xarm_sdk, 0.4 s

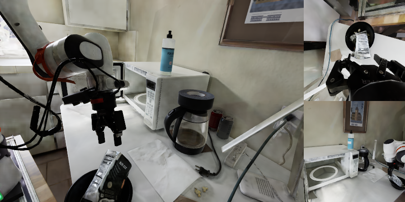R 274 -169 152, -14 -41 -90, -7 91 -40, 88. Camera 59 -511 468, 71 60 -37, 67 -74 8
arm.set_servo_cartesian([274.3, -168.9, 151.9, -155.8, -9.0, -179.7])
arm.set_gripper_position(850)

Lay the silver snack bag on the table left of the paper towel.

arm.set_servo_cartesian([262.0, -180.8, 104.8, -156.2, -9.9, -181.5])
